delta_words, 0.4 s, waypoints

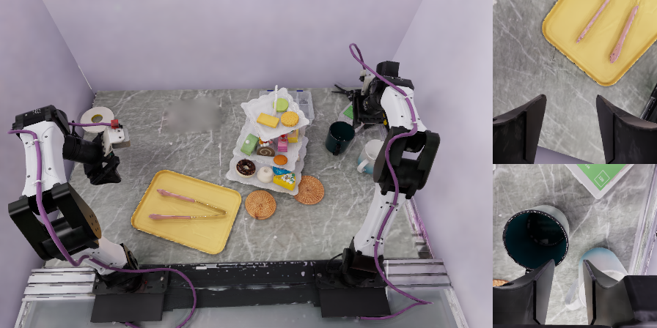R 388 811 657, -1 90 43, 100 0 4, 37. L -345 746 439, 57 79 23, 37 0 -93, 60. Camera 941, 1 85 53, 100 -2 0

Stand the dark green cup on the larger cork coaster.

R right 3 down 6 away 1 ccw 1 close 1 L right 2 up 3 near 3 tipaway 0 open 1
